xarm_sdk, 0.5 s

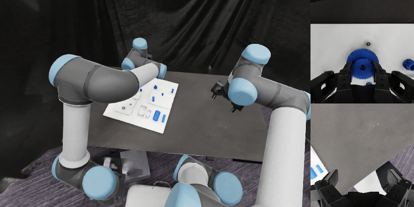R 330 -253 307, -2 1 -100, -66 -75 1, 85. L 658 145 55, 0 0 -100, -27 -96 0, 31. Camera -87 49 963, 52 0 -85, 4 -100 3
right.set_servo_cartesian([329.8, -252.5, 306.7, 179.6, 1.3, -41.3])
right.set_gripper_position(850)
left.set_servo_cartesian([658.1, 145.4, 54.6, -179.8, 0.2, -15.5])
left.set_gripper_position(311)

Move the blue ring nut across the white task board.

right.set_servo_cartesian([329.7, -252.5, 306.6, 179.6, 1.3, -41.3])
left.set_servo_cartesian([657.1, 145.5, 47.7, -179.8, 0.3, -15.5])
left.set_gripper_position(1)
